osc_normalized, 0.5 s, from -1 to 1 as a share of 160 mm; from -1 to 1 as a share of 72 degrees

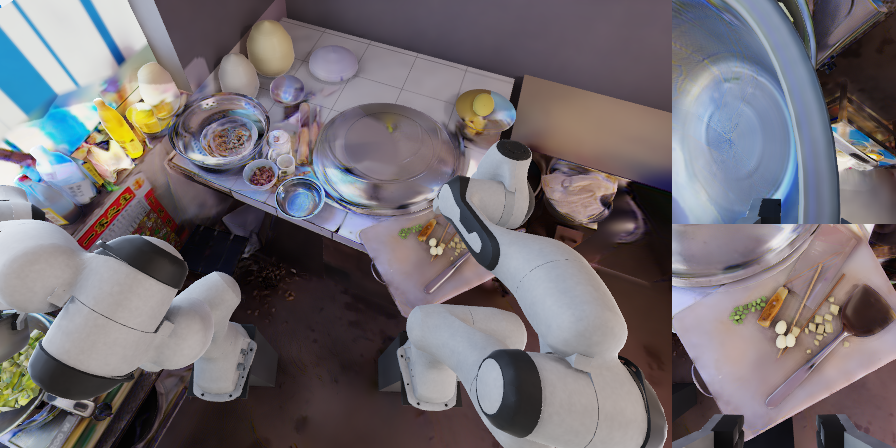R 312 -365 315, 0 1 -100, -4 -100 -1, 38. L -36 658 387, -85 -7 -52, 21 -95 -23, 10. Camera -176 -14 1142, 48 0 -88, 4 -100 2

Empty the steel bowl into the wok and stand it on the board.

[0.000, 0.000, 0.000, 0.000, 0.000, 0.000, -0.02, 0.888, -0.048, -0.155, 0.145, -0.341, -0.214, 1.00]
